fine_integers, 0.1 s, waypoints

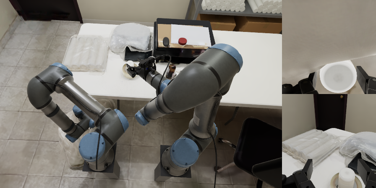R 479 61 236, 74 62 -25, 64 -77 0, 72. L 320 436 -397, 0 0 -100, -100 9 0, 64. Camera -181 -4 972, 52 1 -85, 5 -100 2
47916,6104,23646,-20704,-7524,-15966,7244,31961,43640,-39674,-21173,23157,24,6401

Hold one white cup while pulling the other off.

47896,6061,23704,-20667,-7460,-16028,7253,31848,43404,-40174,-21035,23357,0,3967
